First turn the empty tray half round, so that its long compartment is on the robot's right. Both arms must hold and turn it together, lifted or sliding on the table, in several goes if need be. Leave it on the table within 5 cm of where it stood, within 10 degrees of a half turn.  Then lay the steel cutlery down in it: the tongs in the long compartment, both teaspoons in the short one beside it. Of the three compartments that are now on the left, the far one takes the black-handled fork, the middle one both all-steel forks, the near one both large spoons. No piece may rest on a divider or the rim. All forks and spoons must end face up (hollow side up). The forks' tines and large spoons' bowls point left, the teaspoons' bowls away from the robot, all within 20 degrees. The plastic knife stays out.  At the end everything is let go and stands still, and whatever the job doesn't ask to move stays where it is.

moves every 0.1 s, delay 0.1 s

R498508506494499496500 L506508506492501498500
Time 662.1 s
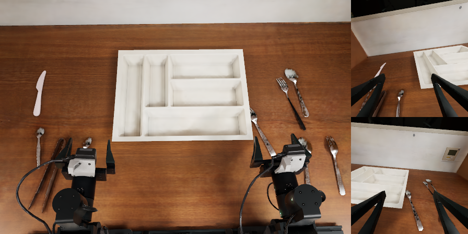C568 R568679309493510599599493507094 L447680306498513599599514500094

R496515512487497491500 L512516512484502496500
R493515517484495487494 L518513517481503494492
R491499520488493485494 L518495519485501493493
R489483526492490483492 L520485523488500492492
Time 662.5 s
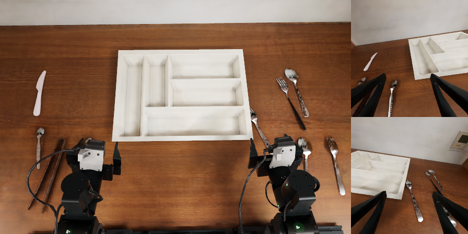C568 R567690313492534594598485513088 L452691310504539592599510491087

R489481529492489481495 L521485526487499491495
R487484533490485479492 L524488529484499491491
R485486536489483478494 L526489530482499491494
R483489539487479477491 L529490532480498492491
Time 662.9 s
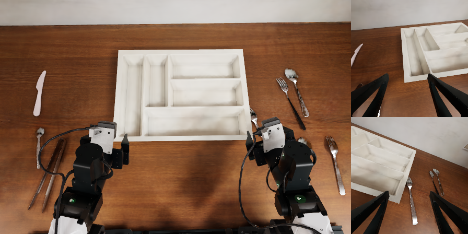C568 R565692321490555583591471530078 L460693316509561579599501488077

R482490541485476477494 L531492534480498492494
R481489545486473478491 L534490537480497493491
R480489547486471480493 L535492537479497494493
R479491547486469482491 L537493537479497495490
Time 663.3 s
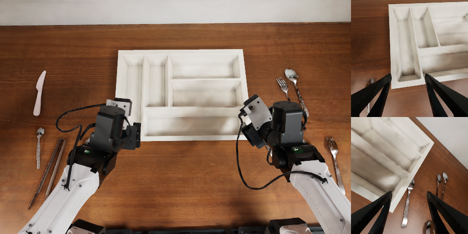C568 R561696332488578561573465559066 L469696325509584554599496490065

R479492548486467485494 L538494537480497495494
R479492549486467488491 L539495537481496497492
R478494548486466490493 L539496536481496498494
R478495547488467494492 L538498536482496500492
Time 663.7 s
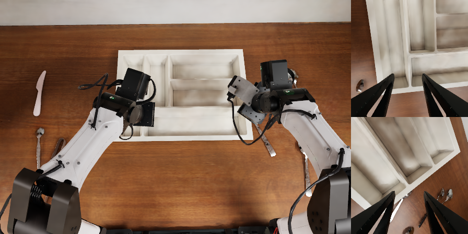C568 R557698344487594532546477586054 L479698334506596526600496495054

R478497546489468497494 L536499535484496501494
R480500543491471499493 L534502534486496501493
R480503542492473500500 L533505533488497501500
R481505539494477501500 L530508532491497501495
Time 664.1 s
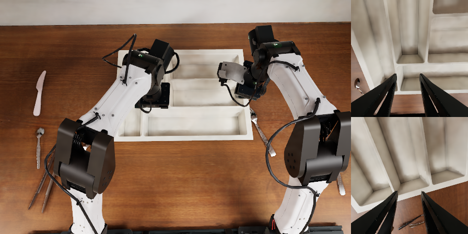C568 R553701356485599508519495598045 L488700343499600503600501498045

R482507538497480502500 L528510531494498501500
R484500534502486503500 L525502528499498499500
R486493532505490504500 L522495527503498497500
R488489522506493504500 L516491518505499497500
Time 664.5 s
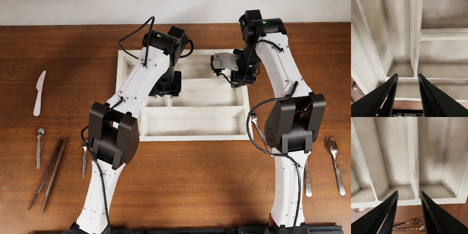C568 R550703366485599501504500600045 L494703351497600496600503499042

R490492514505495504500 L511494511504499497500
R492496506503497503500 L508498504
R493498504502498503500 L507499503
R493499503 L507500502
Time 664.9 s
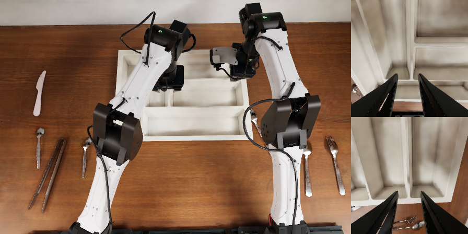C568 R549701369484599504501497600045 L496702354499600499600501500042

R493499502 L507500502
R494499502 L506500501
R495499503 L504500500
R497500503
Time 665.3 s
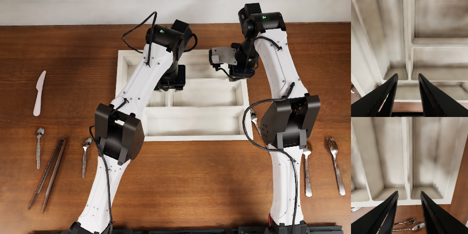C568 R548701369482598504500496600045 L497702354500600499600500500042

R499500502
hold
hold
R500510498497499499500 L500500498504500500500
R499521495495498498500 L500500496508499500500
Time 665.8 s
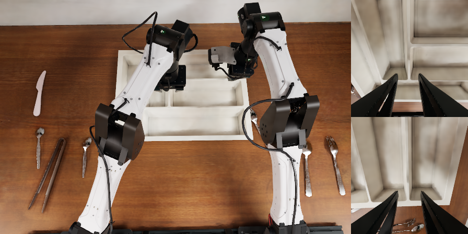C568 R547701369481598504500496600045 L498703355500600501600500501042

R499528495495498498500 L498512490506499501500
R500529495495499498500 L497514490506498501500
R502530494495500498500 L495515494505498502500
R503533493495500498500 L493518496502499503500
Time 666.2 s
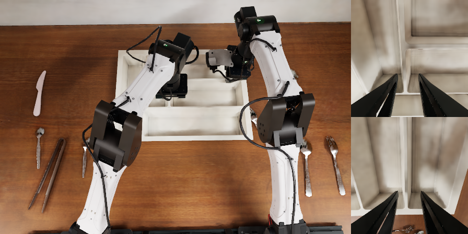C568 R546707370481598503498497600045 L499712352501600504600499501042

R503526492495500498500 L494506498502499502500
R504517491495500498500 L495497500503500502500
R503510492496500499500 L495495499
R503508493497500499500 L495494499
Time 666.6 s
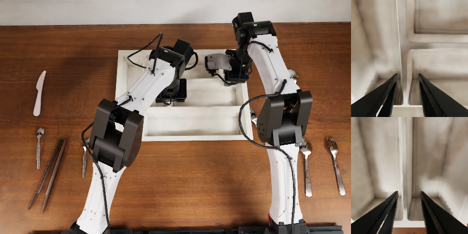C568 R546712370482598501498498600045 L498716352500600504600500502042

R503508493497500499500 L496494499
R503508492497500499500 L496494499
R503504495 L497492500
R502500498 L498490501
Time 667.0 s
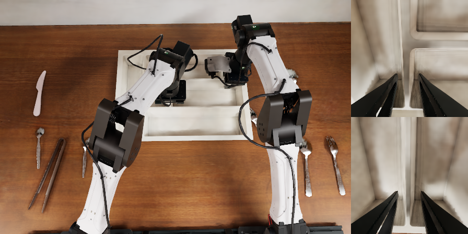C568 R546715368482598498498502600045 L497718351498600503600502502042

R502497500 L500490502
R502497500 L500493501
R502496501
R502495502
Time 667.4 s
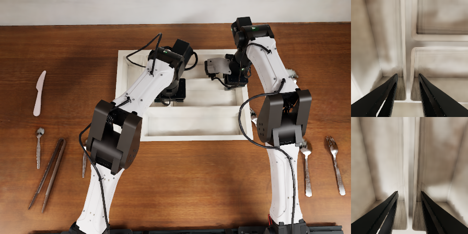C568 R547716368482598497498503600045 L497715352499600506600501502042

R501494502 L500502499
R500495502
R500495502
R501495502
R501495502
R500495501
R500495501
R501495501
R501496501
R500498500
hold
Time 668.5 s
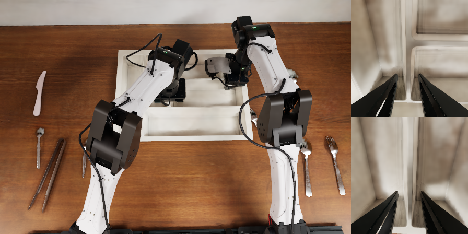C568 R547715368482598498498501600045 L497715351498600506600501502042

hold
hold
hold
R500501499499500500460 L500501500500500499460
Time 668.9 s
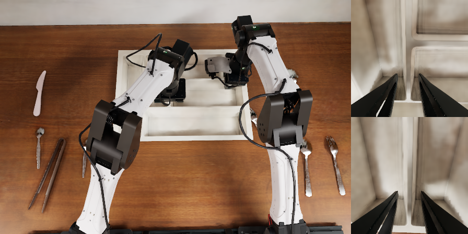C568 R547714368482598499498501600045 L497715351498600506600501502042

R500501500499500500460 L500501500500500499460
R500500500500500500479 L500500500499500500482
R500500501500500500483 L500500500499500500484
R500500499499500500483 L500500500500500500484
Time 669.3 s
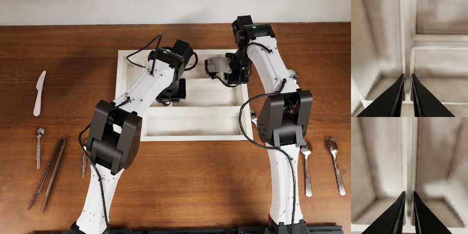C568 R547714368482598499498501600017 L497715352499600507600501502016

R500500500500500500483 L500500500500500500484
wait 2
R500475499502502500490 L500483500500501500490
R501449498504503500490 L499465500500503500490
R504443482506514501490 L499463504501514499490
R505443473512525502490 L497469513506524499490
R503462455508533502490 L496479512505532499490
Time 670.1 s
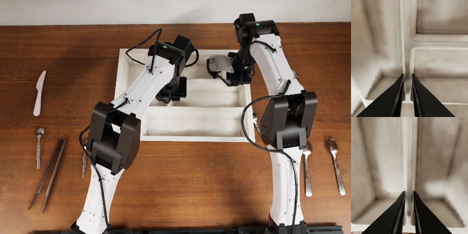C568 R549705362486599502507499600017 L499708350501600504600500492016

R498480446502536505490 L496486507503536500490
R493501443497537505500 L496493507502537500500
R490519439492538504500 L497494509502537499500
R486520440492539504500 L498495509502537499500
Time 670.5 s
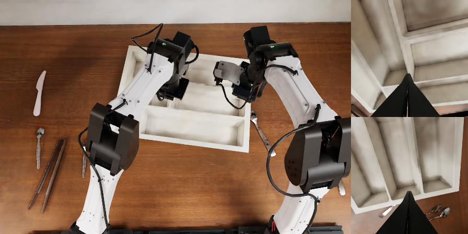C568 R548699345484598513540495592000 L498706350501600503591500458000

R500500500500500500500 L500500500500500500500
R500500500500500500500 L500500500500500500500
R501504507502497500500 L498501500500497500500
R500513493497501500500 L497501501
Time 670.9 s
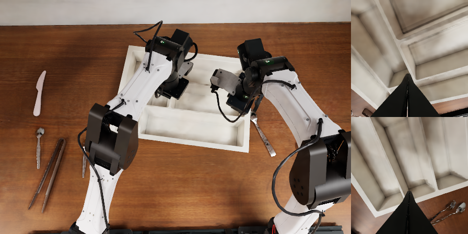C568 R546698341484598514546494589000 L498705351502600504587500451000

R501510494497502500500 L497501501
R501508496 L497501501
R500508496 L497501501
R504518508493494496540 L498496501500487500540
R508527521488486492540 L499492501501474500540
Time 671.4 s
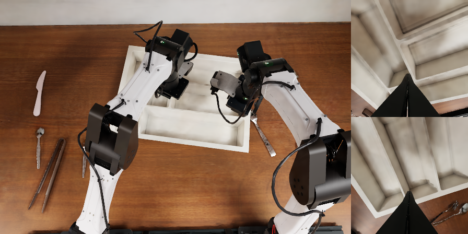C568 R546699340485598512546497589017 L498705351502600504587500451016

R510527536488479489525 L500488502501466499525
R513522544491476488500 L502485504503464499500
R514503544497477490500 L503485506504474499500
R513491543502478492500 L504488506504484499500
